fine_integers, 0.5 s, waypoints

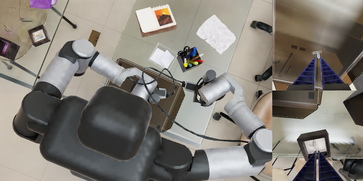R 304 -317 57, 1 1 -100, 100 8 1, 7. L 191 -39 25, 0 0 -100, -95 -32 0, 15. Camera 109 -67 1408, 7 3 -100, 36 -93 -1
30433,-31681,5658,21290,23096,119,744,19104,-3950,2471,-25535,18261,-33,1464

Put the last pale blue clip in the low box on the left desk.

30489,-31729,4553,21269,23115,124,404,18942,-3997,2020,-25527,18333,12,1474
